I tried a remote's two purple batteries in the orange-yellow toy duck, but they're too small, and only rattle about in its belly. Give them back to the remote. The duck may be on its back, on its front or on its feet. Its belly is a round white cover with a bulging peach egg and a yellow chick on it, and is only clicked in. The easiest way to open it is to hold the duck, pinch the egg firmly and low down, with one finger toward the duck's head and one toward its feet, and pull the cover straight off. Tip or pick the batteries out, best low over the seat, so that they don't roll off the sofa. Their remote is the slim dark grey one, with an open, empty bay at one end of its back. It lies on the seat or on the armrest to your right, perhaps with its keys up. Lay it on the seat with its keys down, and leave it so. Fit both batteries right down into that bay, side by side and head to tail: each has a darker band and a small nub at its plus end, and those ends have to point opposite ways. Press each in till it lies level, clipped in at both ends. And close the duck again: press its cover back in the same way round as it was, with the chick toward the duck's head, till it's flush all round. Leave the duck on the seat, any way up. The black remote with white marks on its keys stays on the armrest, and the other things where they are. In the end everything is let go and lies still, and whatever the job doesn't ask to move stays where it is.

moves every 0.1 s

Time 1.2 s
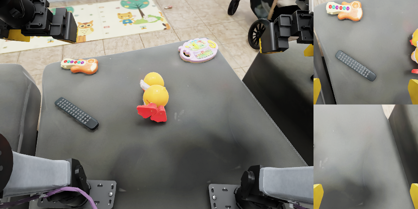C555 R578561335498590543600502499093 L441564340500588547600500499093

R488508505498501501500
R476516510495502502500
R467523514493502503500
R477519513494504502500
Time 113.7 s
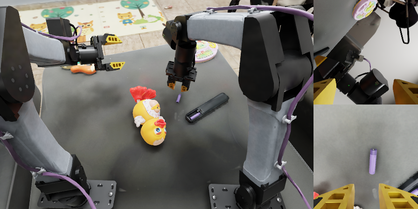C555 R525623357500600498595500470023 L475596373587524544487427567059

R496511498498496499500
R496509499499496500500
R496506499500497500500
R496505499500497500500
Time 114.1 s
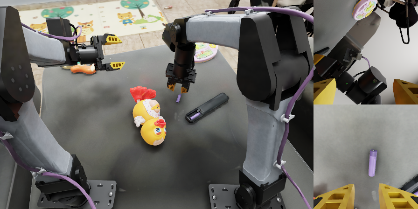C555 R525625357500600497596499471023 L475596373587524544487427567059

R496503499
R496503500
R496503499
R496502499
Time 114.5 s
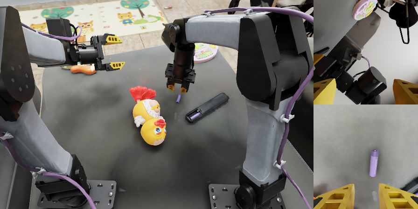C555 R524625357500600498596499472023 L475596373587524544487427567059

R498502499
R499502500
hold
hold
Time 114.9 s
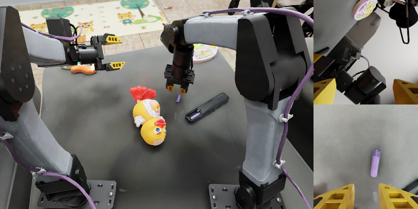C555 R524626357500600497596499474023 L475596373587524544487427567059

hold
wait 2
R505506500500503500500
R510514500500506500500
R510513499500506500500
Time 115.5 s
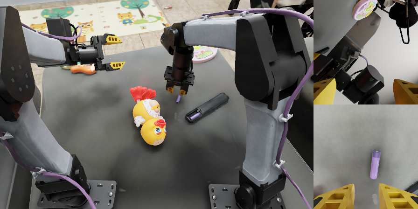C555 R524627356500600497596499474023 L475596373587524544487427567059

R509511500500507500500
R508508503501507501500
R507508504501507501500
R506508502501506500500
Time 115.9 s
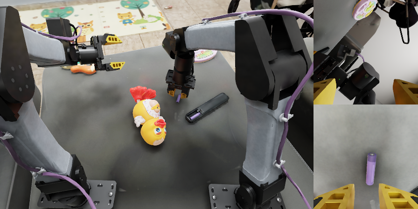C555 R525631355500600497596499472023 L475596373587524544487427567059

R504506502501505500500
R504506501500505500500
R504507501500504500500
R504507501500504500500
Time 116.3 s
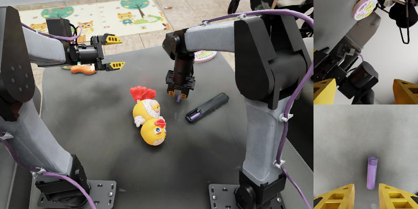C555 R525632356500600498596499471023 L475596373587524544487427567059

R504508500499504500500
R504508500499504500500
R504508500499504500500
R505509500500504500500
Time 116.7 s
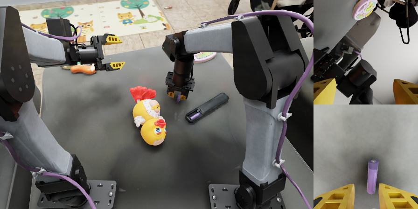C555 R525634356500600497596499471023 L475596373587524544487427567059

R505509500500504500500
R504509500500504500500
R504509501500504500500
R504509501500504500500
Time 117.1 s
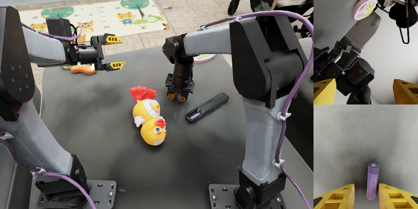C555 R525636356500600498596499471023 L475596373587524544487427567059

R504507501499504500500
R504505500499504500500
R504503501500504500500
R504502501500504500500
R504502501500504500500
R504502501500504500500
R504502501500504500500
R504502501500504500500
R504502501500504500500
R504502501500504500500
R504502501500504500500
R504502501500504500500
R504502501500504500500
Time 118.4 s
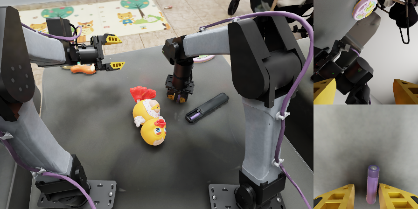C555 R525637356500600497596499471023 L475596373587524544487427567059

R504501501500504500500
R504500501500503500500
R504500501500503500495
R504500501500503500495
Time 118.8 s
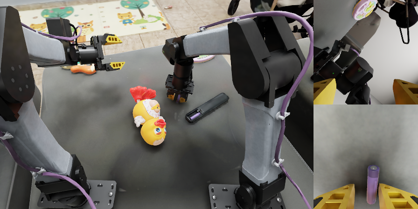C555 R525637356500600497595500470021 L475596373587524544487427567059

R504500501500503500492
R504500500499502500492
R504500499499502499493
R503500499499501499494
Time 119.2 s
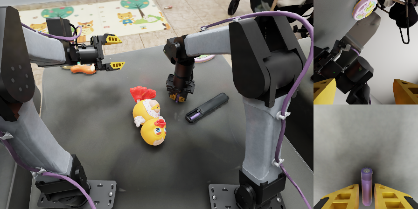C555 R526637356499600498595500468013 L475596373587524544487427567059

R501500498499501499495
R501500498499500499495
R501500498499500499495
R501500498499500499495
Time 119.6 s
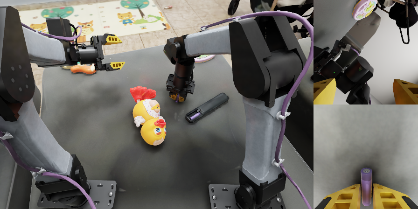C555 R526637356499600498595500467009 L475596373587524544487427567059

R501488498499500499506
R501477498
R501467498500499500500
R499458501
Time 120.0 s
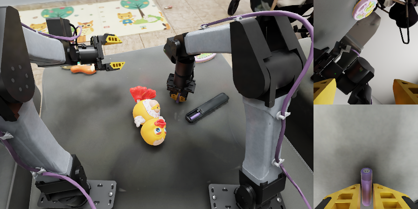C555 R527635355501600494594497467009 L475596373587524544487427567059

R500458501502492501500
R501458500503486501500
R502462498504479502500
R503465496504474502500
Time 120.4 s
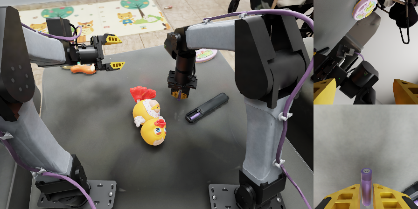C555 R527630354502600493597497477009 L475596373587524544487427567059

R503468496505471502500
R504471495504469502500
R505474494504469502500
R506476492503468501500
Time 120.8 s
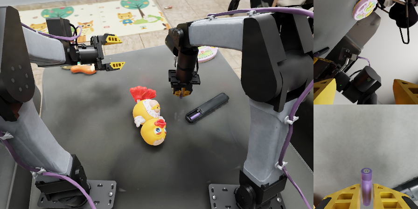C555 R527627354501600494600499499009 L475596373587524544487427567059

R507478491503468501500
R507478492503468501500
R507478492503468502500
R507478493503468502500
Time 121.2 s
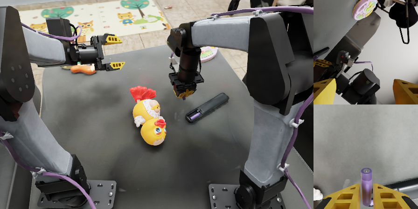C555 R527626351502600494596500527009 L475596374587524544487427567059

R507479492503468502500
R506480492503467502500
R505481492503467502500
R505481492503467502500
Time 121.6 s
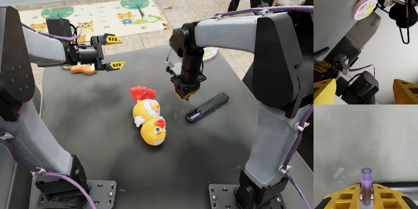C555 R528625349503600494583501556009 L475596374587524544487427567059

R506482492504468502500
R506482492504468502500
R505482493504468502500
R504483496504468503500
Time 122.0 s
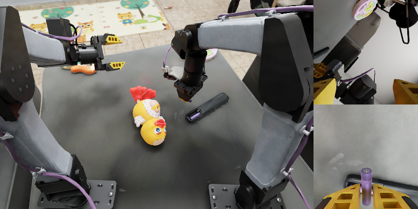C555 R529624346503600493567503574010 L475596374587524544487427567059

R504484495504468503500
R505485495504468503500
R504485495505468503500
R503485496505467503500
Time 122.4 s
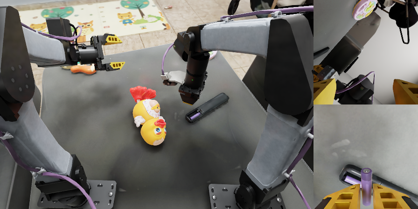C555 R531624342504600492541505591010 L475596374587524544487427567059

R503486497506467504500
R502487499506467504500
R502488500506468504500
R501488501506468504500
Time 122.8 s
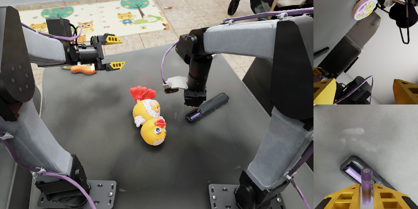C555 R532624339505600492514507599010 L475596374587524544487427567059

R501489501506468504500
R501489500506468504500
R501490500507467505500
R501490500507467505500
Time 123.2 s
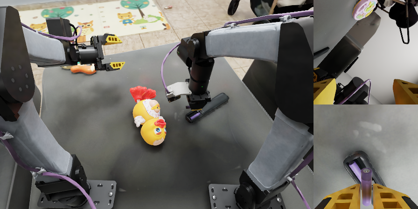C555 R533625336505600492486508599010 L475596374587524544487427567059

R501491501507468505500
R501491502506468505500
R500493501506469505500
R500493501506470504500
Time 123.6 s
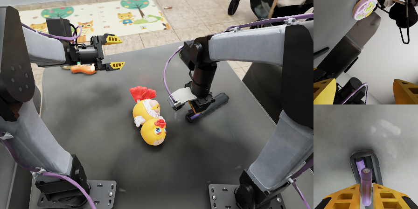C555 R535627333505600493460508591010 L475596374587524544487427567059

R499492502506478504500
R497492505507485504500
R497494506507490504500
R497496506506492504500
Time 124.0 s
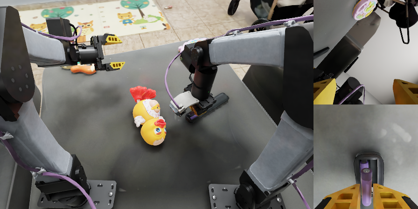C555 R535628332505600494448508585010 L475596374587524544487427567059

R497495506506494504500
R497493507506495504500
R497492506506496503500
R497491506505496503500
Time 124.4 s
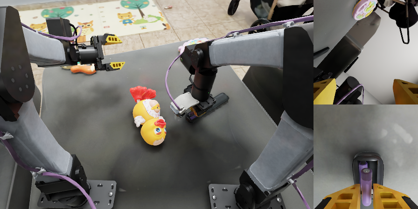C555 R535629332504600495447506584010 L475596374587524544487427567059

R497490505505497503500
R497490505505497503500
R497490505505497503500
R497491504504497503500
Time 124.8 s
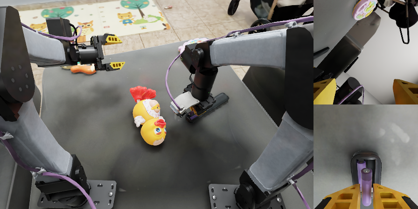C555 R535628333503600497445504583010 L475596374587524544487427567059

R498493503503498502500
R499497501
hold
hold
